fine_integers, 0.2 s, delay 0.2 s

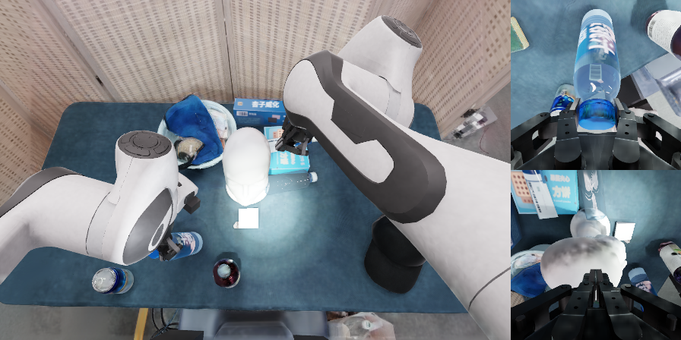R 550 -73 306, -4 40 -92, -99 -12 -1, 1. L 315 202 231, -31 20 -93, -58 -82 2, 37. Camera 237 -16 865, 40 1 -92, 4 -100 1
55029,-7322,30649,-21178,18769,4395,132,31461,20206,23097,-28543,9132,5503,3674

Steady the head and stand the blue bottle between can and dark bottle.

55246,-16240,21372,-20120,15323,6986,9,26326,20191,23715,-28299,8073,6572,0
